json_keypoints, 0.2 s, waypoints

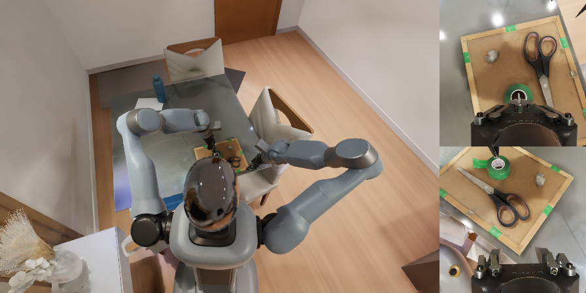R 440 -167 58, 23 36 -91, 84 -54 0, 56. L 517 28 65, 2 -24 -97, -100 -9 0, 6. Camera -192 -31 1198, 55 3 -83, 4 -100 0
{"right": {"points": [412.6, -209.3, 166.2, 408.5, -146.0, 57.5, 472.2, -187.2, 57.6]}, "left": {"points": [514.1, 56.6, 181.3, 503.4, 26.7, 64.9, 529.6, 29.1, 64.8]}}

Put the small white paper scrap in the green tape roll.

{"right": {"points": [412.4, -209.1, 166.2, 408.4, -145.8, 57.5, 472.2, -187.1, 57.6]}, "left": {"points": [515.0, 54.4, 180.1, 507.4, 24.9, 63.6, 527.3, 26.7, 63.5]}}
